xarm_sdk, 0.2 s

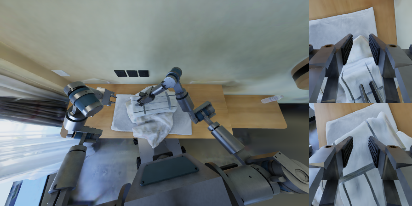R 471 103 214, 9 57 -82, 86 -45 -22, 29. L 513 256 266, 25 5 -97, 87 -44 21, 31. Camera 246 20 874, 28 -6 -96, -21 -98 0
right.set_servo_cartesian([471.1, 102.9, 213.7, -164.9, -31.8, 54.3])
right.set_gripper_position(263)
left.set_servo_cartesian([512.9, 256.4, 266.2, 168.0, -8.8, 65.1])
left.set_gripper_position(280)

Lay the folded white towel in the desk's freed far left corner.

right.set_servo_cartesian([470.1, 93.9, 225.0, -164.8, -31.8, 54.2])
right.set_gripper_position(294)
left.set_servo_cartesian([511.1, 249.2, 266.4, 168.2, -8.9, 65.1])
left.set_gripper_position(273)
